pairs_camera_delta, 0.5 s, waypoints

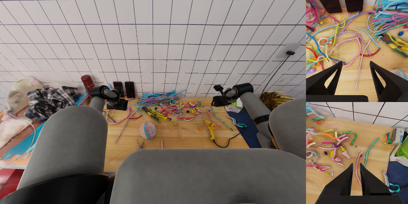R 444 16 712, -6 30 95, 99 -11 9, 19. L -218 38 663, 3 34 94, 100 7 -6, 74. Base. Camera 631, -1 -70 -71

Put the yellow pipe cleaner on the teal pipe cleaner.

R: position x=-173 y=+64 z=-33 rotation rx=+0.8 ry=-19.6 rz=-19.8 grip=+1 | L: position x=+0 y=+0 z=+0 rotation rx=+0.1 ry=+0.0 rz=+0.0 grip=+1
